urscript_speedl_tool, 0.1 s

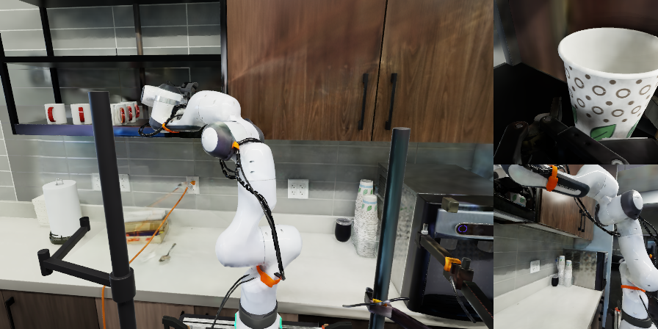R -134 119 1373, 81 27 51, 53 1 -85, 88. Camera 827, 0 26 97, 100 0 0

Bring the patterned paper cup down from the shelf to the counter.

speedl(in_tool([0.000, 0.000, 0.000, 0.00, -0.01, 0.06]), a=5)
rq_move(0)
